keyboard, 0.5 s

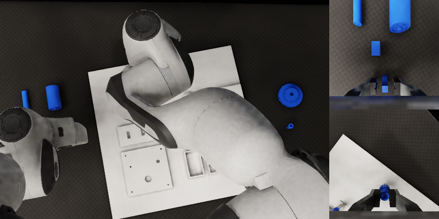R -41 1075 337, 0 100 -1, 67 1 74, 14. L -284 1101 149, 0 100 -1, 98 0 19, 28. Camera 1121, 0 98 21, 100 0 0

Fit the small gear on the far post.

R> d1 f11 x14 L> x1
